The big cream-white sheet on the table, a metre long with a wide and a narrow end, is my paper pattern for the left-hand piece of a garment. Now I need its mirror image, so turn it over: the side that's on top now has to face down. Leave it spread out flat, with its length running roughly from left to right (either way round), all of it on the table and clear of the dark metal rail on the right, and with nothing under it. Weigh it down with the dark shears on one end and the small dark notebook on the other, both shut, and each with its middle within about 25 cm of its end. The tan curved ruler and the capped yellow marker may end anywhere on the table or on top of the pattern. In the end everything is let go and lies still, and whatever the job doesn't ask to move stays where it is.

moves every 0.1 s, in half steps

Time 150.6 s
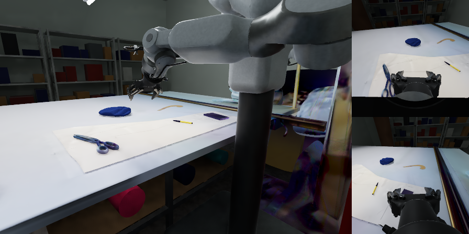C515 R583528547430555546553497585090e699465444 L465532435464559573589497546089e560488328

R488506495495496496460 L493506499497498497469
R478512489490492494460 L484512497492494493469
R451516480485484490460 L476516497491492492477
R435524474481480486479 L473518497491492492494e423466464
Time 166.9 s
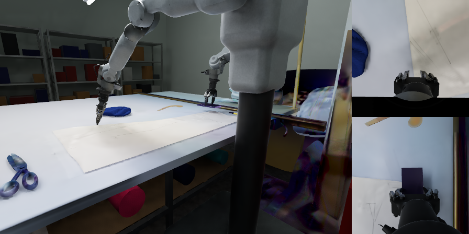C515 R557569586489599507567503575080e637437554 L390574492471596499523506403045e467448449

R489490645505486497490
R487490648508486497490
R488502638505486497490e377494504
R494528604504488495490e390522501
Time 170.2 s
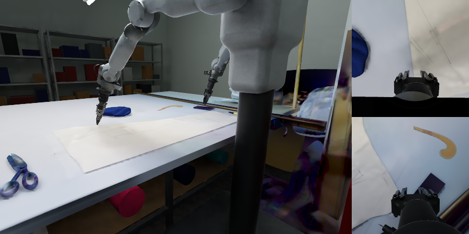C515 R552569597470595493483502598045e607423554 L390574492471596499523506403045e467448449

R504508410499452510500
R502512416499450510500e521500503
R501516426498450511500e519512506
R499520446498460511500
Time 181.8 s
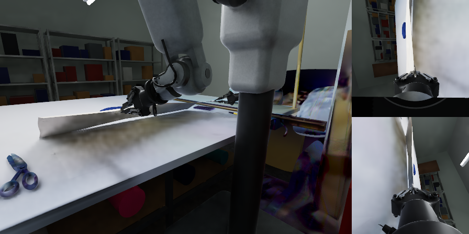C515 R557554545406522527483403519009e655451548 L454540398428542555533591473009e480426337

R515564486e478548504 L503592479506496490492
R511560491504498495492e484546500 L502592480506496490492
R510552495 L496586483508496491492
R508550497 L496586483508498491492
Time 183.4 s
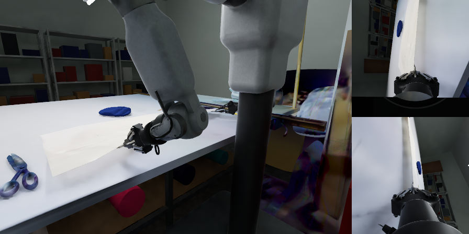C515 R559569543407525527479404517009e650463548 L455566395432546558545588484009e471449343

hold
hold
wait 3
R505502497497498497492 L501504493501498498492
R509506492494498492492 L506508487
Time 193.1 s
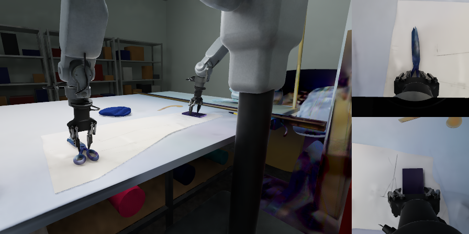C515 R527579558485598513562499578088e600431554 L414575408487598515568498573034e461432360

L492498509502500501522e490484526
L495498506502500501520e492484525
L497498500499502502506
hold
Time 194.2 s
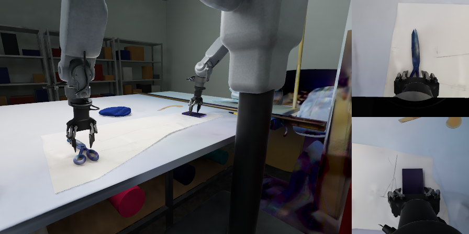C515 R527579559485598513562499578088e600431554 L413575409486598516569498573054e460430363

hold
R500486500 L501486498
R500472500 L501472498
R503444500 L498448496
R507426498 L498432490e519444487
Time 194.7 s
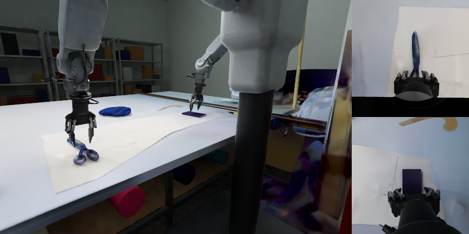C515 R528572559486598513562499579088e604426554 L413568408486598516569498573054e462426359

R524408503e577458501 L493414478e521418500
R540402503e596458499 L489404458
R544412504 L488418450
R541426504 L491432452e521424524
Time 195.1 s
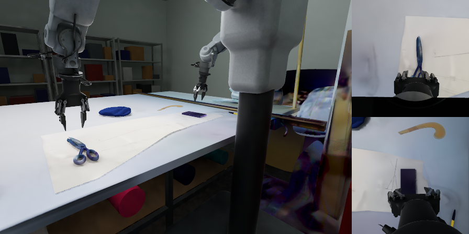C515 R534557559486598513562499579088e617419554 L411552402486598516569498573054e467411359

R534448503 L495454463e512440532
R523464501 L495470472
R511484499 L502490486
R504496498 L501498496
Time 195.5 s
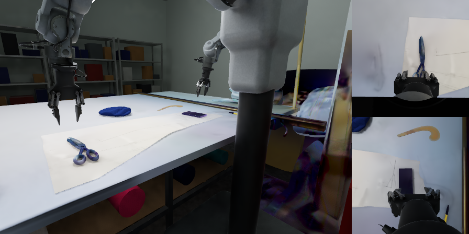C515 R539549560485598513562499578088e626415552 L410545397486598516569498573054e469403363

hold
hold
hold
hold
hold
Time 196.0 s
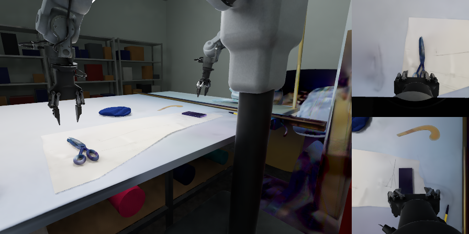C515 R540549560485598513562499578088e626415552 L410545397486598516569498573054e469403363

hold
hold
hold
hold
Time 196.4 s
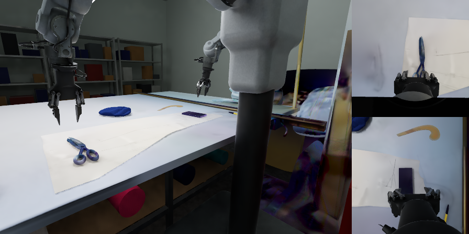C515 R540549560485598513562499578088e626415552 L410545397486598516569498573054e469403363

hold
hold
hold
hold
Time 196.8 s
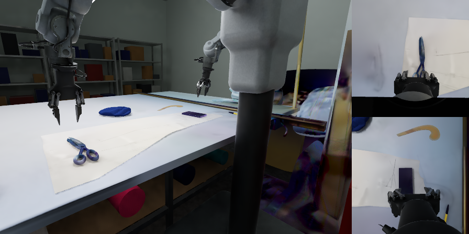C515 R540549560485598513562499578088e626415552 L410545397486598516569498573054e469403363

hold
hold
hold
hold
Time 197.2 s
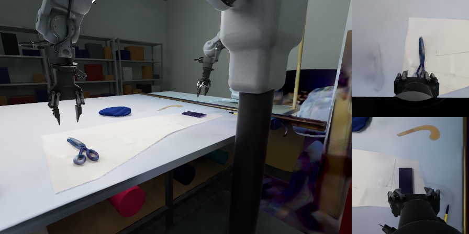C515 R540549560485598513562499578088e626415552 L410545397486598516569498573054e469403363

done
